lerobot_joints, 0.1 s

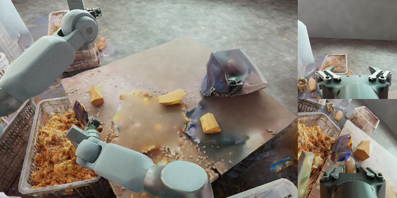R joints 6 91 -77 66 63 -27 29, 650 232 89, 73 41 -55, 69 -47 56, 27. L joints -23 -74 35 -44 -85 24 -55, 907 280 483, 86 41 -29, 43 -90 0, 94. Camera 187 -134 866, 63 13 -76, 20 -98 0
{"right_j1.pos": 5.6, "right_j2.pos": 90.8, "right_j3.pos": -76.6, "right_j4.pos": 66.0, "right_j5.pos": 62.6, "right_j6.pos": -27.4, "right_j7.pos": 28.7, "right_grip.pos": 27, "left_j1.pos": -23.0, "left_j2.pos": -74.4, "left_j3.pos": 35.5, "left_j4.pos": -43.6, "left_j5.pos": -84.6, "left_j6.pos": 24.5, "left_j7.pos": -55.0, "left_grip.pos": 92}

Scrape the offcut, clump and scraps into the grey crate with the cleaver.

{"right_j1.pos": 1.8, "right_j2.pos": 91.7, "right_j3.pos": -73.4, "right_j4.pos": 66.2, "right_j5.pos": 58.8, "right_j6.pos": -30.2, "right_j7.pos": 29.5, "right_grip.pos": 0, "left_j1.pos": -23.0, "left_j2.pos": -74.4, "left_j3.pos": 35.5, "left_j4.pos": -43.6, "left_j5.pos": -84.6, "left_j6.pos": 24.5, "left_j7.pos": -55.0, "left_grip.pos": 93}
